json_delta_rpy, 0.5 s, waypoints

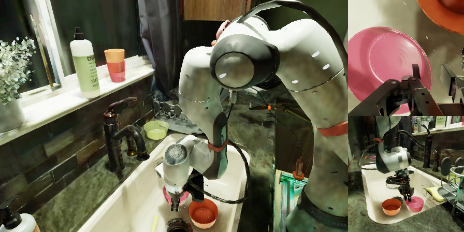R 454 6 -182, 13 -26 -96, -37 88 -29, 33. Camera 180 533 521, 42 -79 -45, -88 -47 0

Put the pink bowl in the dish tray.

{"arm": {"position": {"x": 5.4, "y": -2.5, "z": -14.6}, "rotation": {"roll": -0.3, "pitch": -0.4, "yaw": 0.1}, "grip": 0.00}}
